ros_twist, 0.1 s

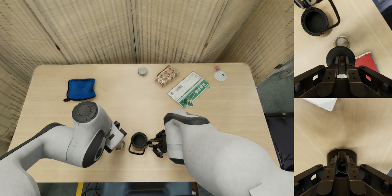R 335 -51 55, 18 62 -76, -96 28 0, 15. L 352 134 149, 0 -2 -100, -74 67 -1, 11. Camera 189 -24 895, 43 -1 -90, -5 -100 -1

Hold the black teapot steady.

right_twist: {linear: {x: 0.000, y: 0.000, z: 0.000}, angular: {x: 0.00, y: 0.00, z: 0.00}}
right_gripper: {position: 0.000}
left_twist: {linear: {x: -0.014, y: 0.145, z: -0.041}, angular: {x: 0.00, y: 0.00, z: 0.00}}
left_gripper: {position: 0.000}
